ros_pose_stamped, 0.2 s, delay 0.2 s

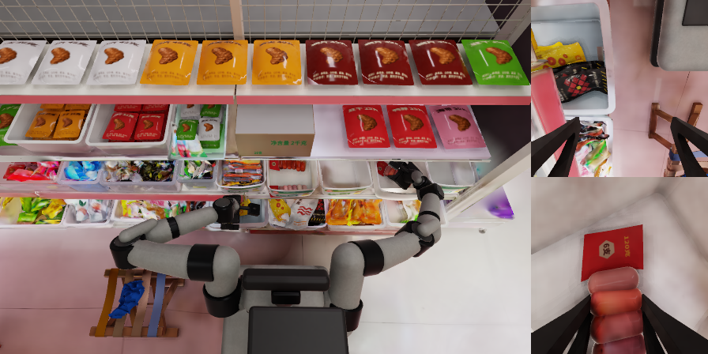R 533 -489 448, 56 32 -76, 74 -59 30, 43. L 309 186 474, 1 0 -100, -100 0 -1, 89. Camera -106 33 1592, 47 2 -88, 2 -100 -1
right_pose: {position: {x: 0.5331, y: -0.4895, z: 0.4476}, orientation: {x: -0.823, y: -0.451, z: -0.344, w: 0.003}}
right_gripper: {position: 0.0426}
left_pose: {position: {x: 0.3093, y: 0.1859, z: 0.4737}, orientation: {x: -0.707, y: 0.708, z: -0.003, w: 0.006}}
left_gripper: {position: 0.0891}

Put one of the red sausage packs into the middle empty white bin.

right_pose: {position: {x: 0.5337, y: -0.4903, z: 0.4479}, orientation: {x: -0.823, y: -0.451, z: -0.344, w: 0.003}}
right_gripper: {position: 0.0580}
